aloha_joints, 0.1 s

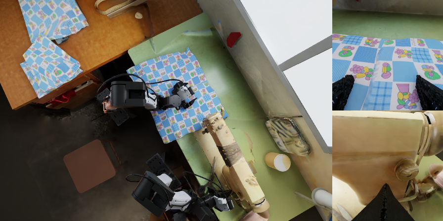R joints -72 71 16 30 -49 -20, 212 -469 124, 90 -33 -29, -34 -94 1, 0. L joints -37 114 35 51 -26 -13, 391 27 24, 89 -13 -43, -14 -99 1, 94. Camera 163 -49 1065, 6 7 -100, 79 -62 0
[-0.645, 1.988, 0.618, 0.883, -0.454, -0.228, 1.00, -1.250, 1.243, 0.287, 0.517, -0.858, -0.347, 0.00]

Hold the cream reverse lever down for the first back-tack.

[-0.597, 2.038, 0.699, 0.742, -0.365, -0.218, 1.00, -1.252, 1.246, 0.282, 0.507, -0.854, -0.338, 0.00]
